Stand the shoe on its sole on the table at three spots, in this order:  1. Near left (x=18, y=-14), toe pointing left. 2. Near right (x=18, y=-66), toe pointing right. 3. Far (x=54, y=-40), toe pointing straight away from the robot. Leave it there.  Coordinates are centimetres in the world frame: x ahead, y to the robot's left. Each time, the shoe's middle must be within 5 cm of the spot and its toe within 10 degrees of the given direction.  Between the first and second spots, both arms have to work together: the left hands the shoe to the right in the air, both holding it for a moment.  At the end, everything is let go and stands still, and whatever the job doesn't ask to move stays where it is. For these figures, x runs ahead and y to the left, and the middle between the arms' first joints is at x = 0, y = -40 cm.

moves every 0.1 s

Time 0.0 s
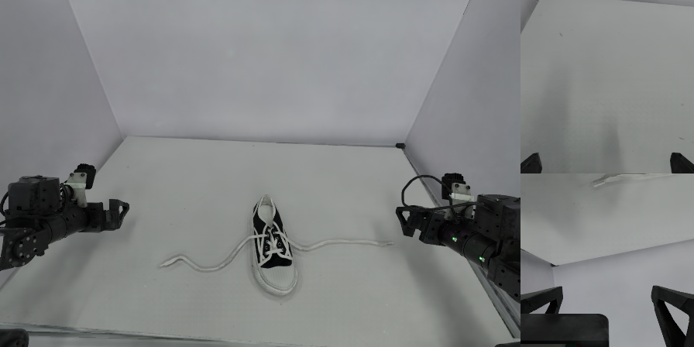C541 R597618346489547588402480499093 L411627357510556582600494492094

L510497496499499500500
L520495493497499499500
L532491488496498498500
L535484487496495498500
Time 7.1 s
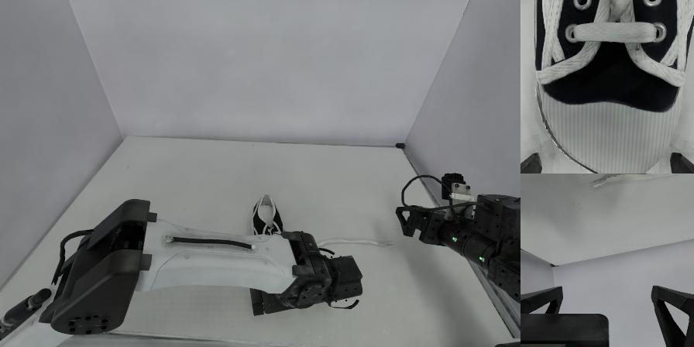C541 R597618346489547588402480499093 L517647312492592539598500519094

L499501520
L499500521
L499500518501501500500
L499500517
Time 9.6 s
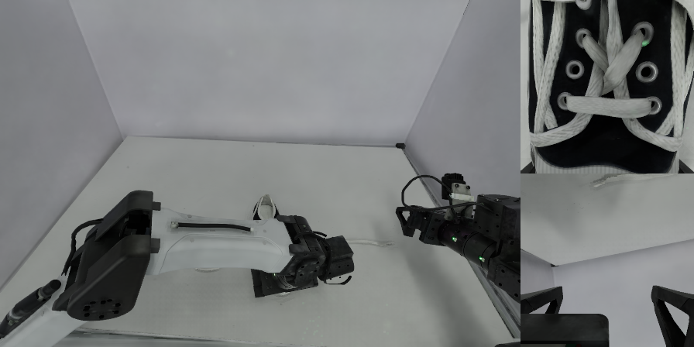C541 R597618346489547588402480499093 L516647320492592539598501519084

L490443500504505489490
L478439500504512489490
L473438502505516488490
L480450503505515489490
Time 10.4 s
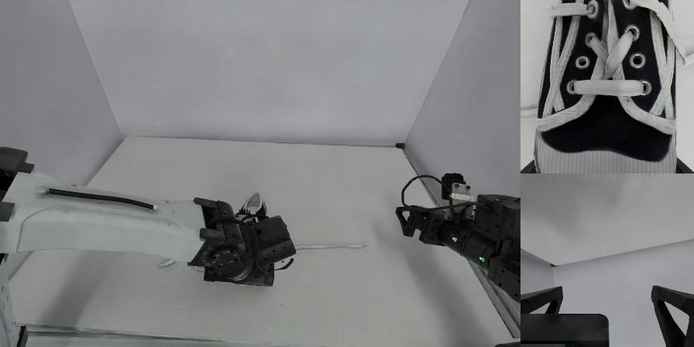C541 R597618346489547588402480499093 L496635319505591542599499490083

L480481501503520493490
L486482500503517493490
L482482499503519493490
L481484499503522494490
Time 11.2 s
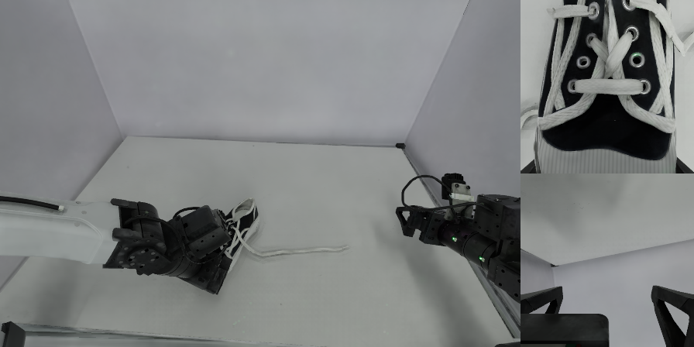C541 R597618346489547588402480499093 L475634320515590540590504457083

L483488495502521495490
L482490495502523495490
L488490495501520494490
L484490494501522495490
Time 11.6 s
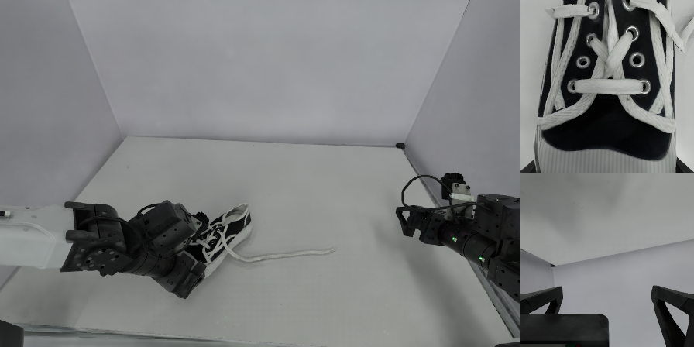C541 R597618346489547588402480499093 L465634320520590538582506443083

L482491495501525495490
L487493494501522495490
L483493493501524496490
L482494492502526497490
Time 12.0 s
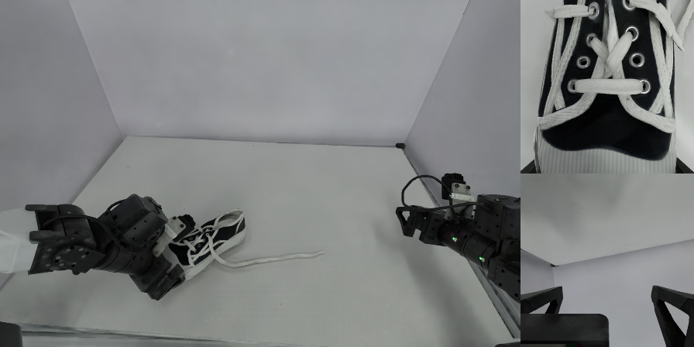C541 R597618346489547588402480499093 L455634320524590536571509430083

L487495492501522496490
L482496490500525497490
L479496490500528498490
L485497490499524497490
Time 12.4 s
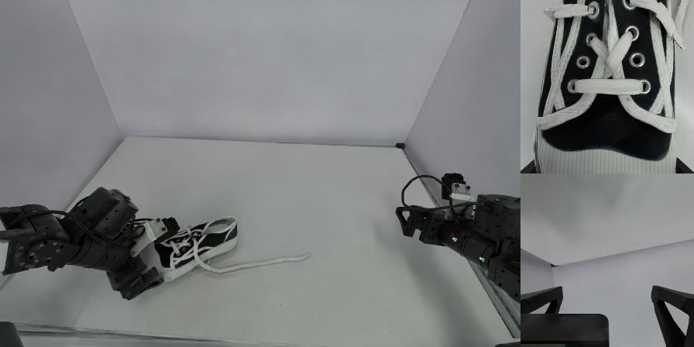C541 R597618346489547588402480499093 L445634321528590534559512420083

L480498487499526498490
L479499485500529498490
L485500485498525497490
L481500484498527497490
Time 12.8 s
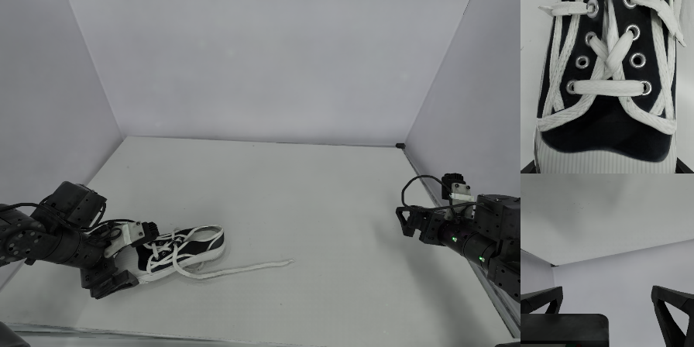C541 R597618346489547588402480499093 L434634321529591531545515412083

L480500483499530498490
L486500483497527496490
L483501482498528497490
L485501482498529497490
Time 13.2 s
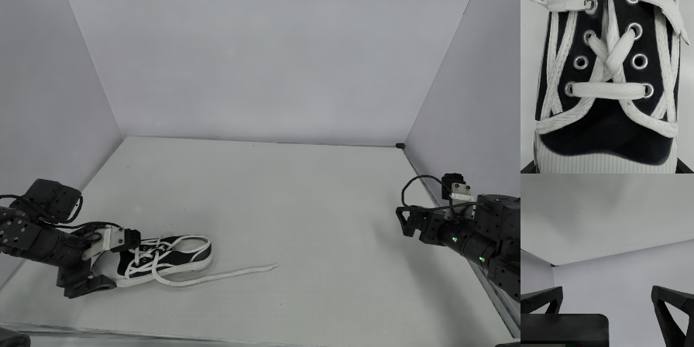C541 R597618346489547588402480499093 L424635321530592526528518406083

L490501482497527496490
L492503484495525495490
L497503486496523495490
L498503487495521494490
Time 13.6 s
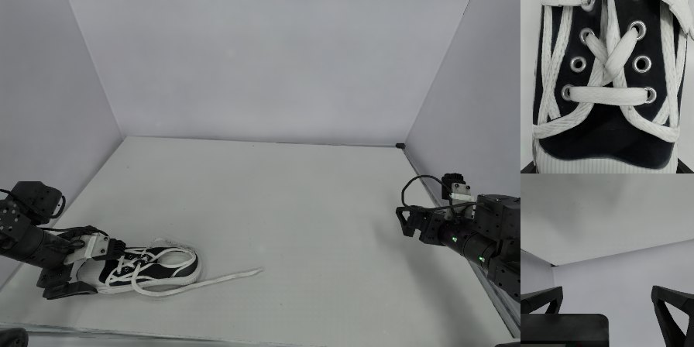C541 R597618346489547588402480499093 L417638320532593519512516402083

L501501487496518494490
L506501488496515494490
L510502489495511493490
L512503490495508492490
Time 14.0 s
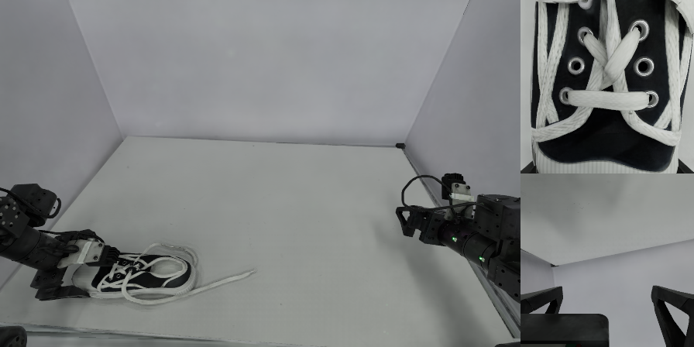C541 R597618346489547588402480499093 L414640319532593515504514401083

L513504491494506492490
L513504491495506492490
L514505491495505492490
L514503490495505492490
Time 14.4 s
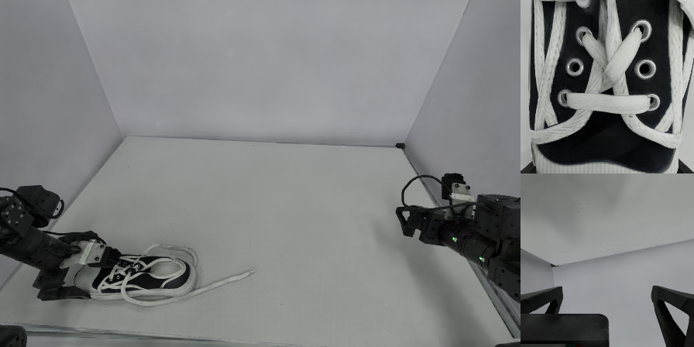C541 R597618346489547588402480499093 L414642320533594513502513401083

L514501489495504492490
L514499489495504492490
L514498488496504492490
L514498488496504492490
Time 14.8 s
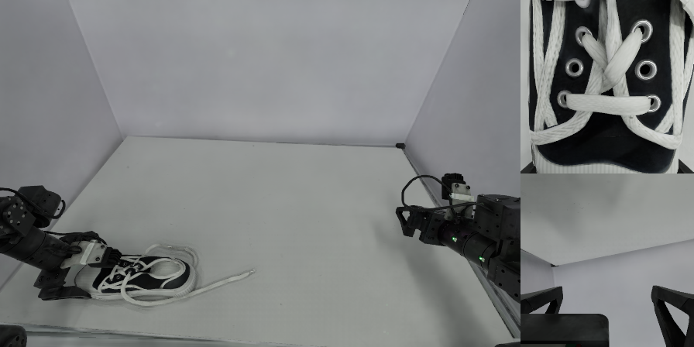C541 R597618346489547588402480499093 L414643320533594512501513401083

L514498488495504492490
L514498488495503493490
L513498489495502493490
L511497492497500493490
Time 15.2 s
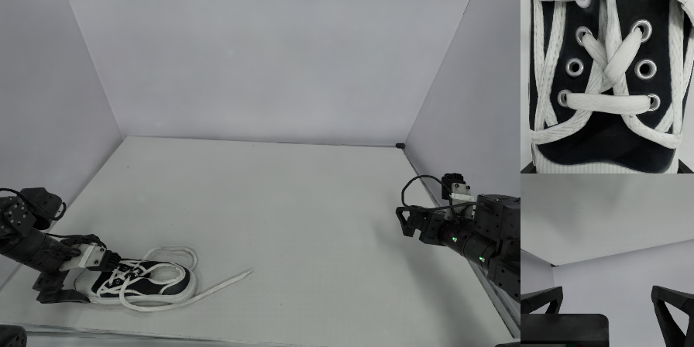C541 R597618346489547588402480499093 L415643317535593508499509400083

L510497497499500494490
L508497500500499495490
L505497503501499497490
L503498504
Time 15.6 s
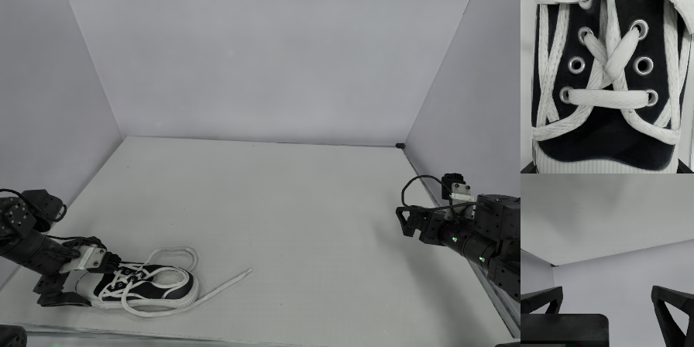C541 R597618346489547588402480499093 L417643316539592506498507400083

L501499505
L500499505
L499499505
L498500505
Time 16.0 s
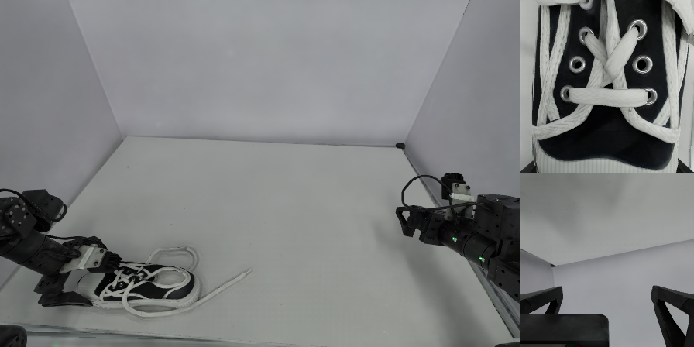C541 R597618346489547588402480499093 L418643316540592506498507400083

L498500504
L498500503
L498500503
L498500503
L498500503
L498500503
L498500503
L499500503
L499505503500499498490
L499509503498499495490
L499514503496500492490
